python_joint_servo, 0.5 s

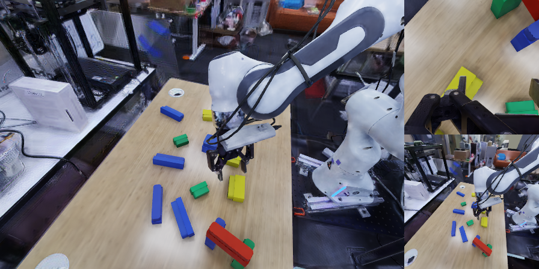R joints 24 -4 -13 -137 25 122 53, 418 160 169, -21 35 -91, 85 52 0, 76. Camera 478 506 686, 8 -69 -72, -99 -16 5
arm.servo_j([0.411, -0.073, -0.229, -2.391, 0.441, 2.124, 0.923])
arm.gripper.move(0.076)

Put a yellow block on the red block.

arm.servo_j([0.327, -0.191, -0.308, -2.589, 0.495, 2.266, 0.997])
arm.gripper.move(0.077)
